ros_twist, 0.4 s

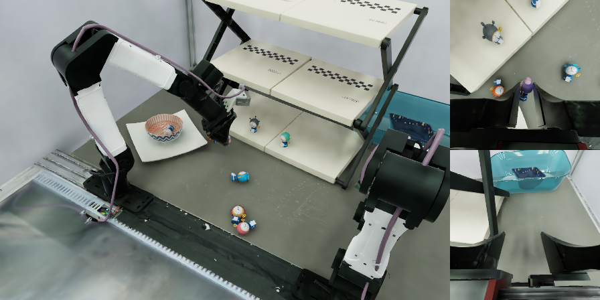R 333 -311 77, 97 1 -23, -1 -100 -9, 86. L 293 142 63, 42 -51 -75, -76 -65 2, 28. Camera -395 -261 700, 65 38 -65, 51 -86 0

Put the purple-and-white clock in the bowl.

right_twist: {linear: {x: 0.000, y: 0.000, z: 0.000}, angular: {x: 0.00, y: 0.00, z: 0.00}}
right_gripper: {position: 0.086}
left_twist: {linear: {x: -0.037, y: 0.113, z: 0.045}, angular: {x: 0.05, y: 0.06, z: 0.69}}
left_gripper: {position: 0.012}
